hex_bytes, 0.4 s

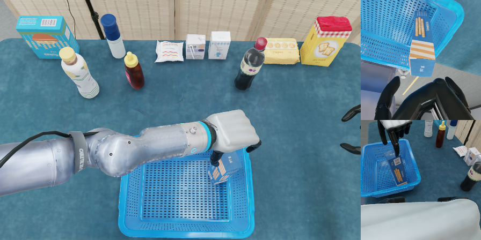R 363 526 182, -75 62 22, 28 0 96, 53, tips -14 89 124, -27 133 142, -29 79 90, -40 82 72, -55 80 61. L 126 584 144, 18 88 -44, 92 1 38, 73, tips 18 83 130, 34 143 140, 32 78 86, 43 81 68, 57 78 58. Camera 832, 2 93 37, 100 -2 0

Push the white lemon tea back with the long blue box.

80080080080080080071D8008008008008008008008008008008008008008008008A97FF967800800800383800800800800800800800800800800800800800800800
